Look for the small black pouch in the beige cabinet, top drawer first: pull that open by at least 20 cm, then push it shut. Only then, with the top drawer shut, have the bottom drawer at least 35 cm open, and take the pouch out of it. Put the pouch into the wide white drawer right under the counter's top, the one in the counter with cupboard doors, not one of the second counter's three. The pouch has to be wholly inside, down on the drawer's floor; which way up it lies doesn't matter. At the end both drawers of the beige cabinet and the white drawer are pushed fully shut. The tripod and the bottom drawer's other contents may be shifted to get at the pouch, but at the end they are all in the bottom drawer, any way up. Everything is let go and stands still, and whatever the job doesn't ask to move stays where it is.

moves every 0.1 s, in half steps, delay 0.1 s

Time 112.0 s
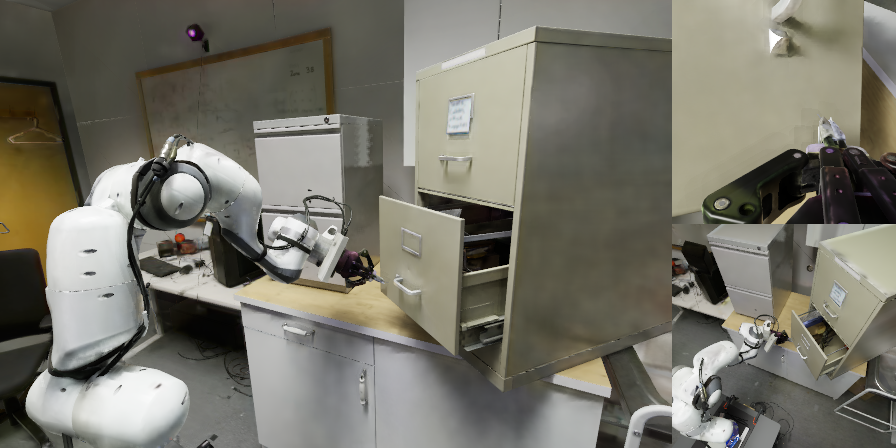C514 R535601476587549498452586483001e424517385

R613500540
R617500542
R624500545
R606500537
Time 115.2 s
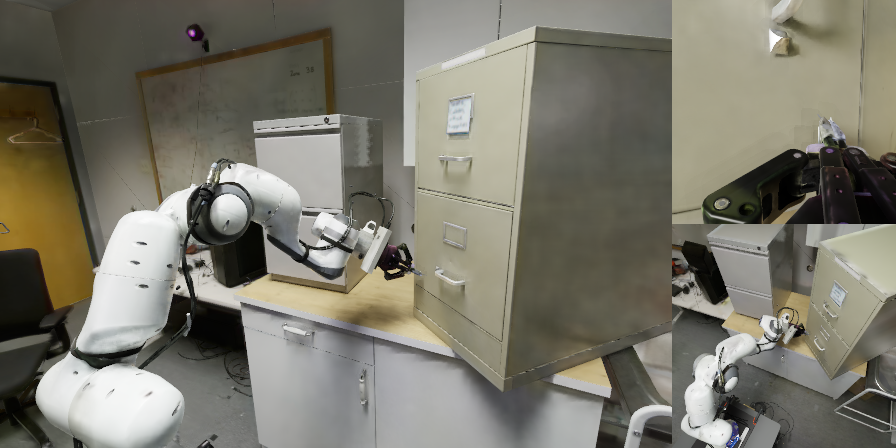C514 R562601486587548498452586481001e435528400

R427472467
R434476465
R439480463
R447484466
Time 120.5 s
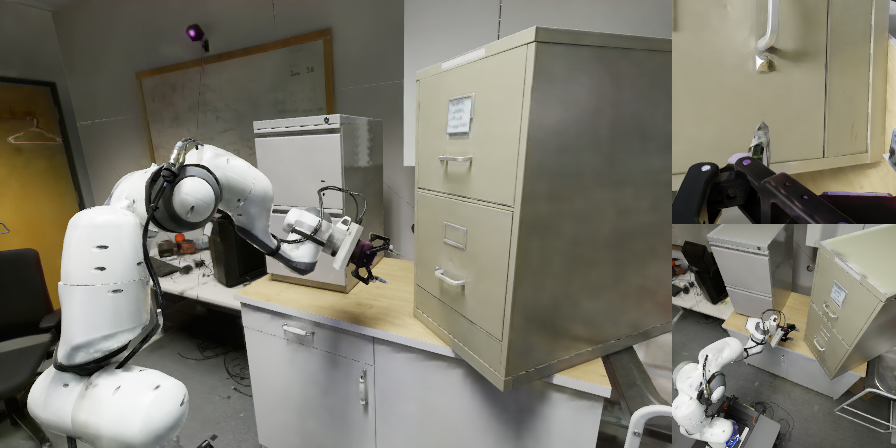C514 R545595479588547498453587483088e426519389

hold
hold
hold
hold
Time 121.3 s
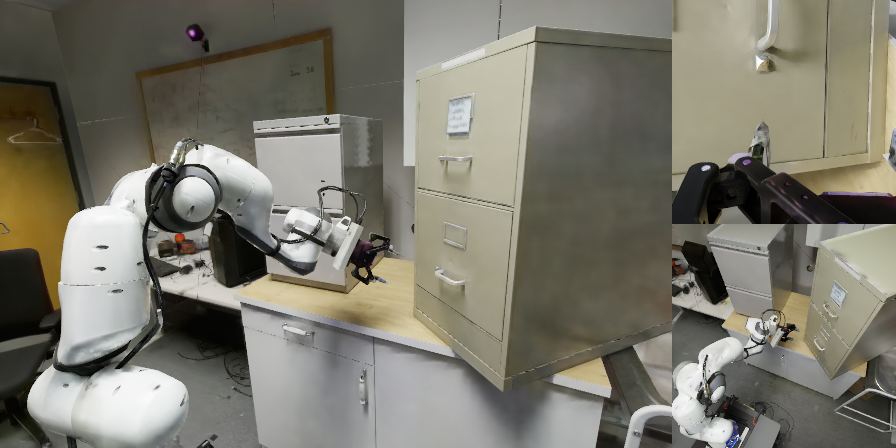C514 R545595479588547498453587483088e426519389

done
